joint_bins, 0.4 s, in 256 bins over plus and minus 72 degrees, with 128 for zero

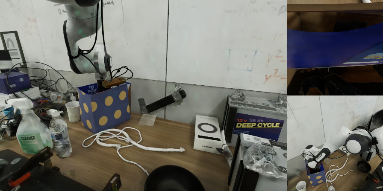R joints 13 58 13 -81 -17 139 -42, 649 288 101, -1 0 -100, -96 27 1, 74. Camera 22 -267 468, 84 42 -35, 44 -90 -2

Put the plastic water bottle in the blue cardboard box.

128 128 128 128 128 128 128 226
